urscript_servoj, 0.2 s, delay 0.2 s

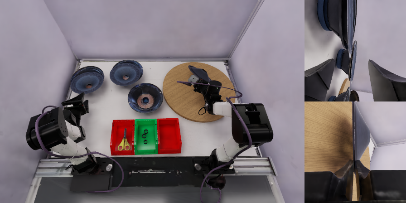R joints 2 96 39 39 -4 -60, 458 -308 125, 94 10 -32, 32 -49 81, 2. L joints 27 97 11 77 15 -87, 351 395 117, 97 19 -16, 16 2 99, 58. Camera -112 10 856, 51 -1 -86, -1 -100 0
servoj([0.0304, 1.6727, 0.6768, 0.6754, -0.0713, -1.0427]) # right
rq_move(249) # right
servoj([0.4640, 1.7013, 0.1866, 1.3461, 0.2613, -1.5166]) # left
rq_move(84) # left

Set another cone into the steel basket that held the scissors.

servoj([-0.0084, 1.7684, 0.7390, 0.7994, -0.0169, -1.3041]) # right
rq_move(255) # right
rq_move(85) # left
